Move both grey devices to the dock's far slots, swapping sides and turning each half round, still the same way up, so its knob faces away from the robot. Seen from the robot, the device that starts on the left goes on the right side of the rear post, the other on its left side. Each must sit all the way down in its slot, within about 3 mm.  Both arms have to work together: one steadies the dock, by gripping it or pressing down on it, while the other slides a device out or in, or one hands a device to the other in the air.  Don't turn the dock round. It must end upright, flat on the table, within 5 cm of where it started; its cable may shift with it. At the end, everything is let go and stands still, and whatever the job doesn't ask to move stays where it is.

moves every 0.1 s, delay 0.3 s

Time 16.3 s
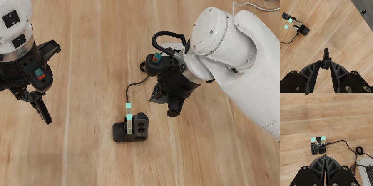C558 R509667348457590507509497600005e580627282 L449648340500600500425500433020e420544277

R491492499500494484500 L496499499500519500490
R489494497499494485500 L500499501501518500490
R492494499500496491500 L502500500500511499490
R494493500501497493500 L501501500499510499490e492507501
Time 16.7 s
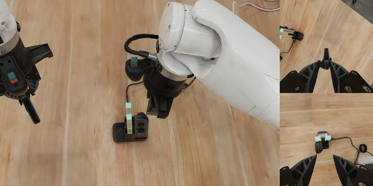C558 R507667345478597502503499600042e576616290 L444646340500600500410500457021e417544275

R494496497500498492500e488476511 L500501500500513500490e491508501
R492496497499497492500 L500501500500512499490
R493494500500497494500 L502501499499513499490
R493496498500498496500 L501501500500514499490
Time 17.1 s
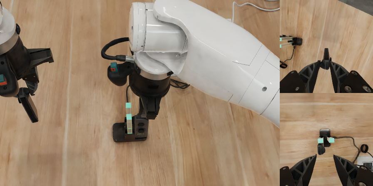C558 R504667344492600500498500600042e571607296 L444645340500600500403500475021e415546275

R494497497 L501501501500509499490
R496498498e499487502 L501501499499503499490
R498499498e501489502
R500496502
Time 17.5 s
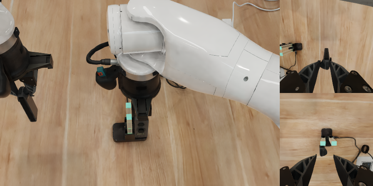C558 R502666343500600499495501600042e566600299 L444645340500600500400500494021e412548275

R499497501
hold
hold
hold
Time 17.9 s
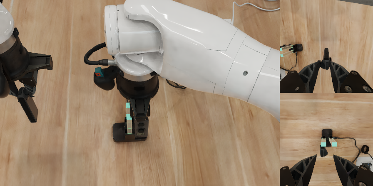C558 R502666343501600499495501600042e565598299 L444645340501600500400501495021e412548275

hold
R499503500
R500507500
R500515499
R500522500e499503500
R500523499e499501500
R502518500
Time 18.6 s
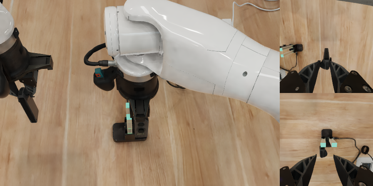C558 R502667343500600500495500600042e565598299 L444646340501600500400501495021e412549275

R500510501
R500506499
R500502499500500500460
R500501499500500500460e501495501
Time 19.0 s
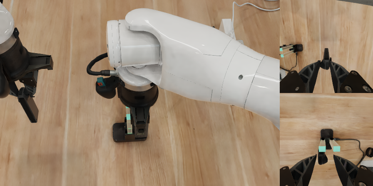C558 R502675343500600500495500600042e565600299 L444646340501600500400501495021e412549275

R500501499500500500472e500495501
R501500500500500500481
R500501500500500500481
R500501500500500500481
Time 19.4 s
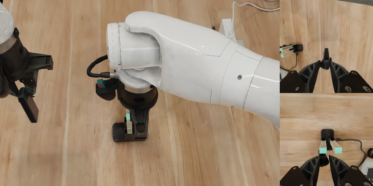C558 R502676343500600500495500600021e565600299 L444646340501600500400501495021e412549275

R500499499
R500496500
R500491500
R500486500
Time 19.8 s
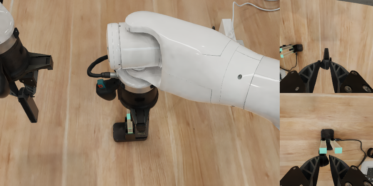C558 R502676343500600500495500600021e565599299 L444646340501600500400501495021e412549275

R499485501e501480502
R500486501e500479502
R501489504
R500493503
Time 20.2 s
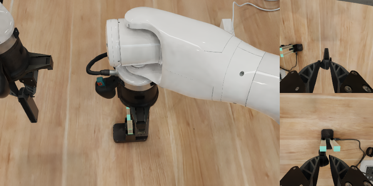C558 R502673342500600499495501600021e565597300 L444646340501600500400501495021e412549275

R500498501
hold
hold
hold
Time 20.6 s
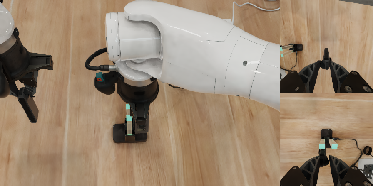C558 R502670343500600500495500600021e565592300 L444646340501600500400501495021e412549275

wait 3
R503498500 L500500500500503500490
R505497500500498500490 L500500500500506500490
R512494500500492500490 L499500501501511500490
R518491500500488500490 L499500501501516500490
R526486502500485500490e520477494 L500500499500518499490
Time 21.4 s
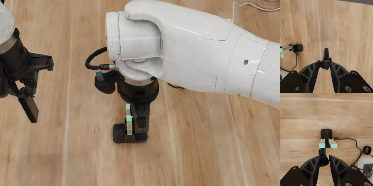C558 R502669343500600500494500600021e566592300 L444646340500600499400500499021e411549275

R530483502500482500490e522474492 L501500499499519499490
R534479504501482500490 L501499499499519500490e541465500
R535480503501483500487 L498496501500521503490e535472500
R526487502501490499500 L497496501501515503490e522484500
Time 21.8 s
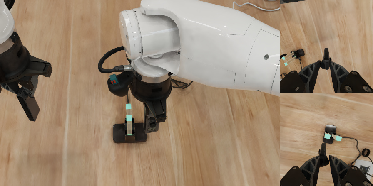C558 R509666342500600498474501597017e571587298 L445646340502600500402502521021e411550275

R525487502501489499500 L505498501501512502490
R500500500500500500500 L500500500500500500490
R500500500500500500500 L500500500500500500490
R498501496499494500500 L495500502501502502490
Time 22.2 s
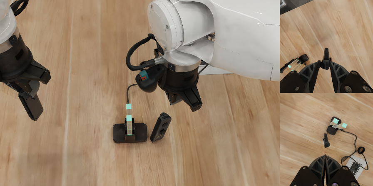C558 R520659343500600500453500588000e579581295 L445645341501600500410501544021e420542276

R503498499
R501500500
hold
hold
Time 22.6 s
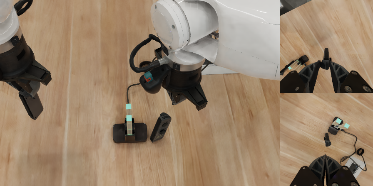C558 R521659343500600500450500587000e580580294 L446645341500600500411499546021e420542276

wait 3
R499504501498500502540
R497508501497500505540
R495513502496501506532
R495515503496501506512
R495514503496501505500e495503503
R495509502498501504500e495497502
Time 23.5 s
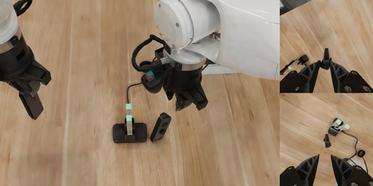C558 R520661343497600497450501586035e580582294 L446645341500600500411500545021e420543276

R497506503499500502500
R497505503499500503500
R497507502498501503500
R497508502497501503500
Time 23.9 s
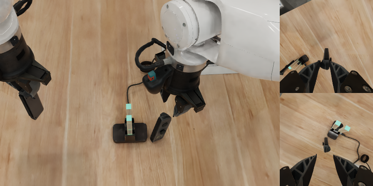C558 R518666344490599492450502587041e579584295 L446645341500600500411500545021e420543276

R496507502498500504500
R496505501
R498503500499501502500e497496501
R498501501499501502500e497495501
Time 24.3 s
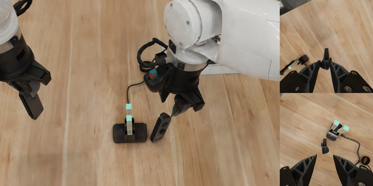C558 R518668345486599489450502587041e578585296 L446645341500600500411500545021e420543276

R500499503
R499499502
hold
hold
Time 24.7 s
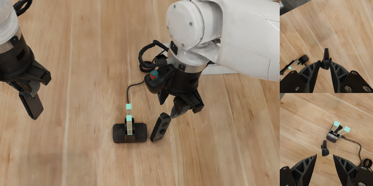C558 R517670345484598488451503587041e578585296 L446645341500600500411500545021e420543276

R498502500
R498505500
R498512499499501500500
R498518498
R497521497
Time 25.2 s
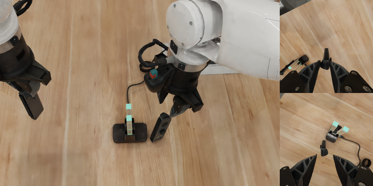C558 R517670345483598488451502587041e577585296 L446645341500600500411500545021e420543276

R496521497
R498516498
R499511498
R500505499500500500460
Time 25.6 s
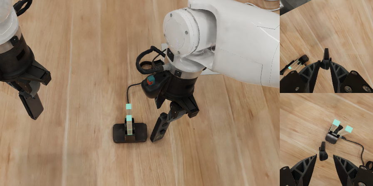C558 R515676345483598488452503587041e576588297 L446645341500600500411500545021e420543276

R500502499500500500460
R500501500500500500473
R500501500500500500481
R501501500500500500481
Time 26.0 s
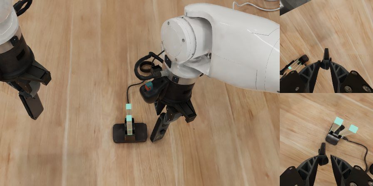C558 R515679344483598488452503587024e575590297 L446645341500600500411500545021e420543276

R501501500500500500481
R500496500
R500492500500500499490
R501482500504500494490
R501474501508500489490
R499476501508499488490
R499482502508499489490
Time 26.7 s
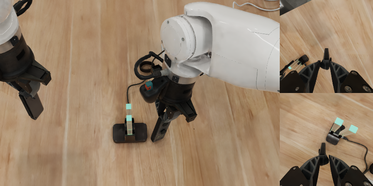C558 R515678344485598488452503588021e575588297 L446645341500600500411500545021e420543276

R499491500505499494490
R499495500
hold
hold
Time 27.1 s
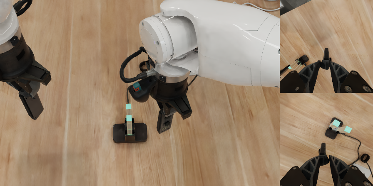C558 R515670344500600499452501588021e573582297 L446645341500600500411500545021e420543276

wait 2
R503498500500498500490 L500500500500502500490
R505496500 L500500500500504500490
R510492499500491500490 L501500499499509500490e505497500
R515488499500483500490 L500499500500512500490e507496500
R521483500500481500490 L498498501501514501490
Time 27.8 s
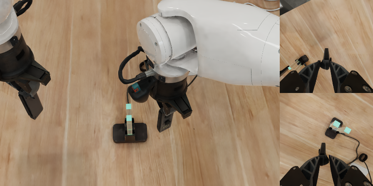C558 R516669345500600500451500587021e574580297 L445645341500600500412499547021e420543276

R525480501500481500490 L499498501500514501490
R527478501501481500490 L504500500499514500490e512494501
R528477500501482500490 L506500501500514500490e520490502
R529476500500481500490 L509498502500515502490
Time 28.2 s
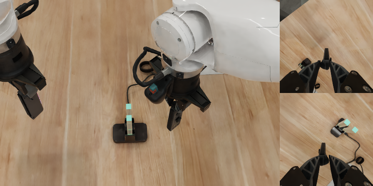C558 R522664344500600499431501573021e579577295 L445645341499600500421499562021e421542276

R529477500500481500490e517483485 L516498502500515501490
R528478501501482500490e515483485 L526500504500515501490e527495506
R526477501501481500490 L533500504500515501490e533495508
R520481501501483500490 L535500504500514502490
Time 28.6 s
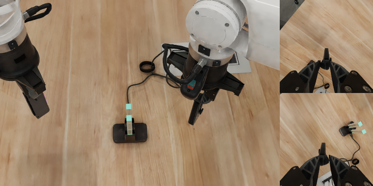C558 R533656344500600499413501549021e586573289 L449645341500600500435501576021e427540277

R514488501501486500490 L536500504500512501490
R509491500501488500490 L533500503500510500490
R506493500500488500490e501490495 L533500503500510501490
R504495500500487500490e500490496 L535500503500511501490e530503506
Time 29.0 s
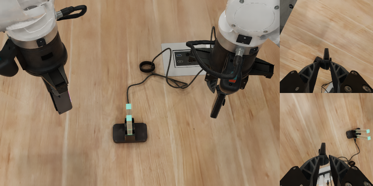C558 R542649344501600500403501525021e592568284 L462645343500600500451500587021e436540280

R504495502501487500490 L539501503500512501490e532504506
R502496501501492500490 L523501502500507501490
R501498500500496500490 L524501502500507501490
R499499500500496500490 L530500504500510501490
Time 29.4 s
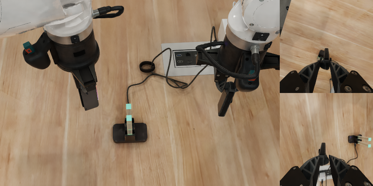C558 R545646344501600500400501506021e593566283 L476645345501600500463501593021e445541283

R499499501500496500490 L538500503500512500490
Re498495500 L537501503500513500490
Re498494499 L537501503500515501490
L524501502500510501490
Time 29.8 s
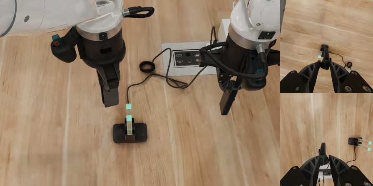C558 R545646344501600500400501499021e593566282 L487645346500600499474501597021e453544285

L518504501500508501490
L517507502500508501490
L515521500500506500490
L508532499500503500490
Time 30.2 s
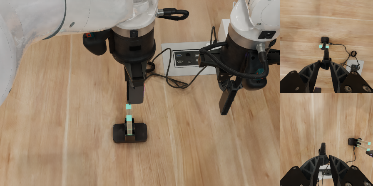C558 R545646344501600500400501498021e592565282 L499645348500600499490501599021e461548287

L503527498
L501523498
L500521501
L499522499
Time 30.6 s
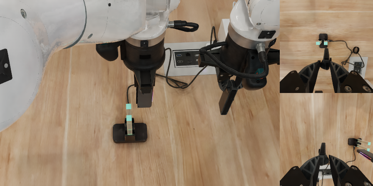C558 R545646344501600500400501497021e592565282 L503653348500600500496500600021e464553290

L500518499e496513507
L500514499e495511507
L501508500
L499506501
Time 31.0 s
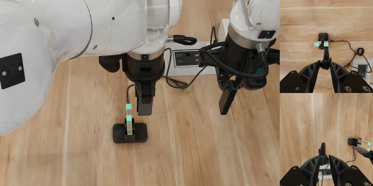C558 R545646344501600500400501497021e592565282 L503661348500600500496500600021e464557292

L499506501
L499507500
L499507500
L499507501
